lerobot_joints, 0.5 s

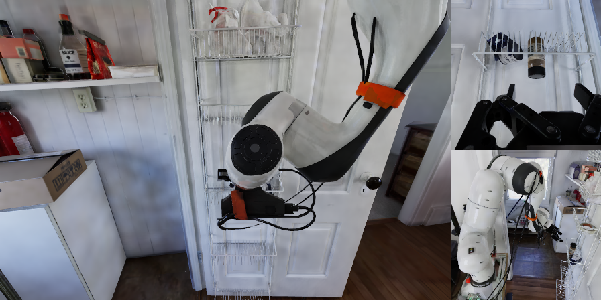R joints 20 24 22 -127 -99 129 140, 530 313 85, 76 -22 -61, 28 96 -1, 88. Camera 45 485 389, 90 -22 -38, -25 -97 -3
{"j1.pos": 20.3, "j2.pos": 24.1, "j3.pos": 22.5, "j4.pos": -127.4, "j5.pos": -99.5, "j6.pos": 129.5, "j7.pos": 140.0, "grip.pos": 100}

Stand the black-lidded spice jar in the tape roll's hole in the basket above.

{"j1.pos": 21.0, "j2.pos": 24.3, "j3.pos": 21.8, "j4.pos": -126.9, "j5.pos": -100.5, "j6.pos": 128.5, "j7.pos": 140.7, "grip.pos": 100}
